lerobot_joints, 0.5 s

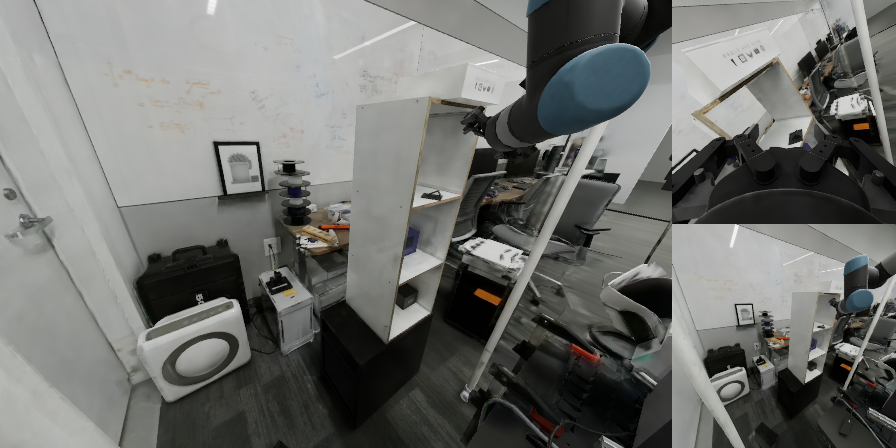R joints -185 -90 130 -24 131 225, 445 -64 200, 67 -71 -22, -68 -48 -55, 85. Camera 168 511 216, 78 -48 -40, -52 -85 2
{"j1.pos": -184.8, "j2.pos": -90.4, "j3.pos": 130.4, "j4.pos": -23.5, "j5.pos": 130.5, "j6.pos": 225.1, "grip.pos": 100}

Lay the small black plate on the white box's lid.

{"j1.pos": -194.7, "j2.pos": -86.1, "j3.pos": 129.6, "j4.pos": -23.3, "j5.pos": 113.0, "j6.pos": 210.3, "grip.pos": 100}
